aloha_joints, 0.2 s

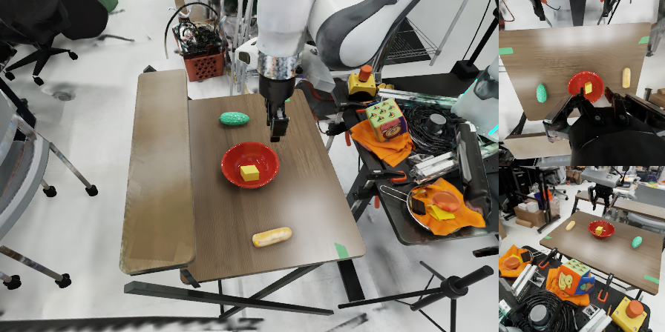R joints 6 25 -1 -115 4 140 2, 604 68 184, 0 5 -100, -1 100 5, 54. Camera 707 560 711, -6 -59 -80, -100 10 0
[0.108, 0.428, -0.009, -2.012, 0.075, 2.451, 0.027, 0.61]

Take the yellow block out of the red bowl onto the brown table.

[0.128, 0.674, -0.021, -1.769, 0.037, 2.448, 0.036, 0.60]
